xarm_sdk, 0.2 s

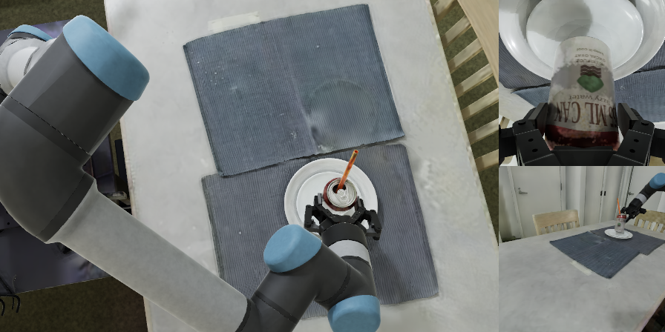R 635 -244 124, 18 68 -71, -97 25 0, 63. Camera 439 -363 1132, 4 21 -98, 98 -18 0
arm.set_servo_cartesian([635.3, -243.7, 124.0, -179.8, 45.0, -104.5])
arm.set_gripper_position(631)

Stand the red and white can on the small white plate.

arm.set_servo_cartesian([633.9, -243.5, 106.1, -179.8, 45.0, -104.5])
arm.set_gripper_position(626)
